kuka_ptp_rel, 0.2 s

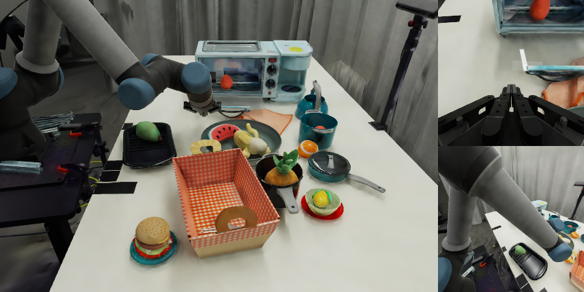R joints -206 -62 113 -128 -47 -108, 588 51 55, 16 69 -71, 98 -22 0, 1. Camera 450 -928 542, 16 83 -54, 98 -19 0

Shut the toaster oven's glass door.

PTP_REL {A1 2.05, A2 2.04, A3 0.26, A4 -4.21, A5 0.40, A6 2.78}
GRIP(0.3)
